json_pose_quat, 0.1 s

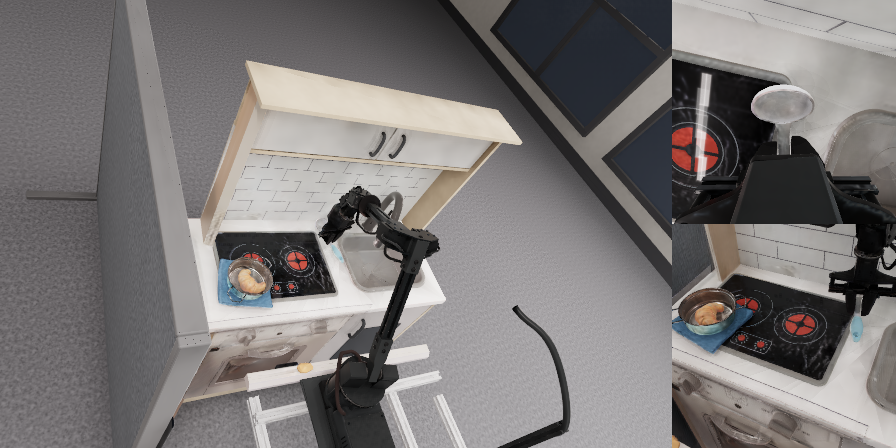R 377 -76 48, 0 0 -100, 26 -96 0, 10. Camera -220 491 847, 54 -50 -67, -29 -86 42
{"arm": {"position": [0.377, -0.076, 0.048], "rotation": [0.001, 0.991, 0.133, 0.001], "gripper": 0.010}}

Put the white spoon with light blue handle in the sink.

{"arm": {"position": [0.366, -0.083, 0.048], "rotation": [0.001, 0.990, 0.138, 0.001], "gripper": 0.000}}
